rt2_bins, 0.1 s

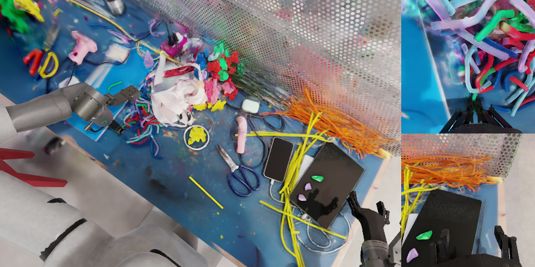R 471 -332 118, 81 21 -55, 25 -97 -1, 72. L 204 430 4, 0 0 -100, -3 -100 0, 5. Camera 201 62 846, 19 14 -97, 60 -80 0

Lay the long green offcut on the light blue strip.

0 128 128 128 128 128 128 0 127 128 128 128 128 128 255
